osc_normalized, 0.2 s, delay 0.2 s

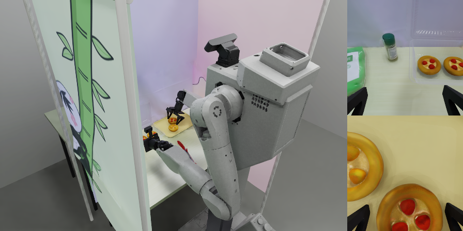R 634 -135 28, 4 43 -90, 100 5 7, 89. L 455 241 150, 93 0 -36, -1 -100 -1, 89. Camera -568 875 1149, 63 -53 -56, -65 -76 0

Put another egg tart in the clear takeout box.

[-0.003, 0.001, -0.003, 0.002, 0.005, 0.008, -0.33, 0.000, 0.000, 0.000, 0.000, 0.000, 0.000, -0.98]
